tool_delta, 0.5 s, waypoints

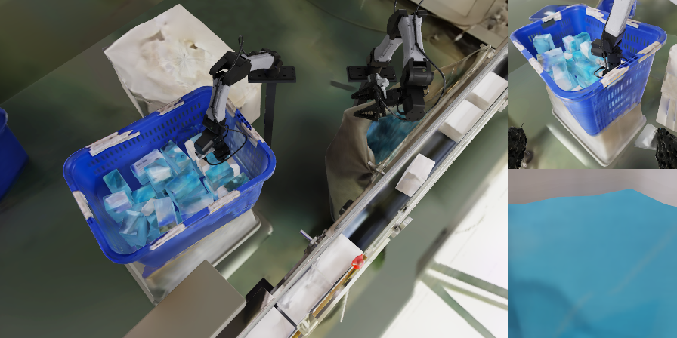R -152 1552 868, 0 100 0, -57 0 82, 67. L 349 1101 806, -94 33 -1, 5 17 98, 83. Camera 1303, 0 89 46, 100 0 0

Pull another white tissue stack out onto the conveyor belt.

R501499411506515496459 L500500500500500500501
